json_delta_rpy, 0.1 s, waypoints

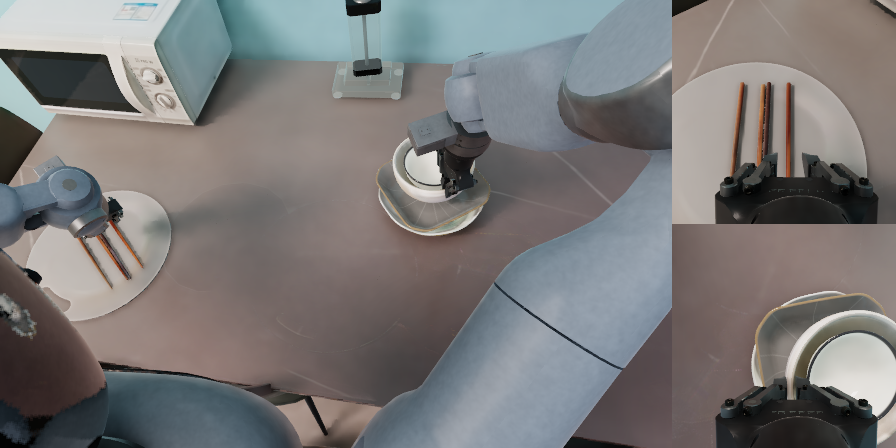R 543 -300 128, 16 5 -99, 93 34 17, 9. L 503 405 72, 36 37 -85, 71 -71 0, 28. Camera 9 -211 858, 53 13 -84, 7 -99 -11

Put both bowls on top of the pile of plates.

{"right": {"position": {"x": -1.0, "y": -0.9, "z": -14.9}, "rotation": {"roll": 0.2, "pitch": -0.1, "yaw": -0.3}, "grip": 0.00}, "left": {"position": {"x": 0.6, "y": 0.7, "z": 0.0}, "rotation": {"roll": 0.1, "pitch": -0.2, "yaw": -0.1}}}
